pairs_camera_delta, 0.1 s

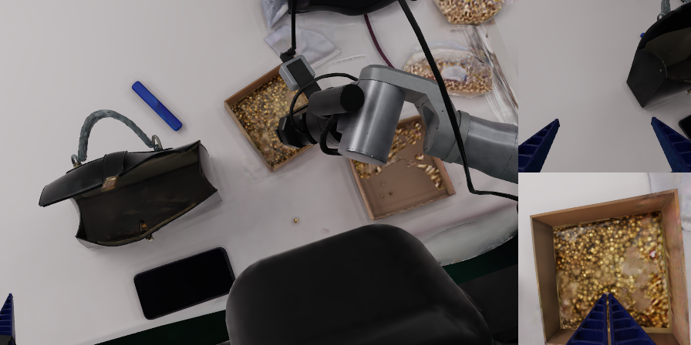R 58 -86 1093, -37 -8 93, 83 -48 29, 5. L -401 173 882, 8 -70 71, 100 8 -3, 103. Camera 1096, 0 -16 -99

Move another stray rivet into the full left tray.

R: position x=+0 y=+1 z=+3 rotation rx=+0.1 ry=-0.1 rz=-0.1 grip=+15
